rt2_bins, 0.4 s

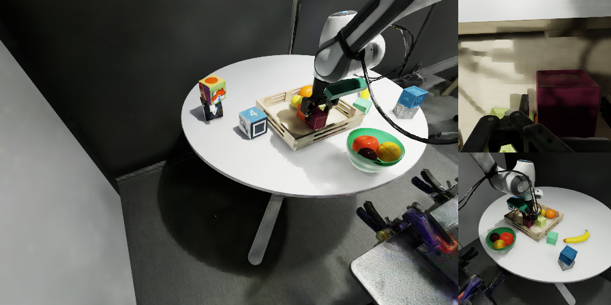R 632 -10 40, -1 0 -100, 10 100 0, 77. Camera 144 546 568, 65 -26 -71, -43 -90 -7

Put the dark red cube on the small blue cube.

0 128 128 128 128 128 128 32
